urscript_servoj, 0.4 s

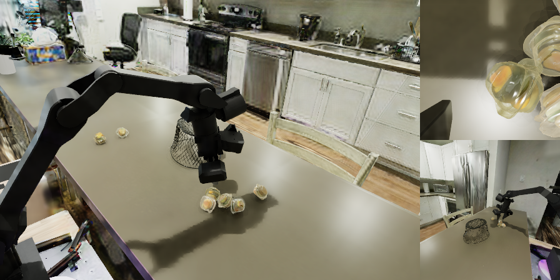R joints -12 127 112 -61 0 28, 477 -97 86, 23 -5 -97, -62 -78 -11, 55. Camera 59 -506 517, 60 63 -49, 74 -67 5
servoj([-0.2013, 2.2093, 1.9477, -1.0646, 0.0011, 0.4817])
rq_move(92)

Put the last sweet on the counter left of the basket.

servoj([-0.3350, 2.3349, 2.1593, -1.1609, 0.0022, 0.5221])
rq_move(93)
